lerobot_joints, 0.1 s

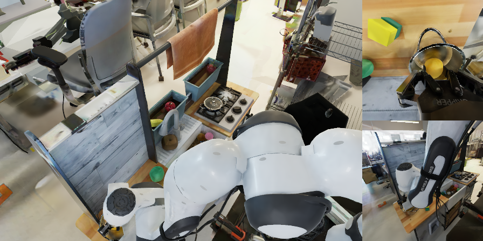R joints 34 67 -8 -85 -18 169 48, 654 342 41, 34 1 -94, -2 100 1, 50. Camera 272 441 933, 41 -53 -74, -79 -61 0
{"j1.pos": 34.0, "j2.pos": 66.8, "j3.pos": -7.9, "j4.pos": -85.1, "j5.pos": -17.8, "j6.pos": 168.7, "j7.pos": 48.0, "grip.pos": 59}

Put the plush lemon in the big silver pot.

{"j1.pos": 34.2, "j2.pos": 66.6, "j3.pos": -8.0, "j4.pos": -85.4, "j5.pos": -17.8, "j6.pos": 168.2, "j7.pos": 48.0, "grip.pos": 80}
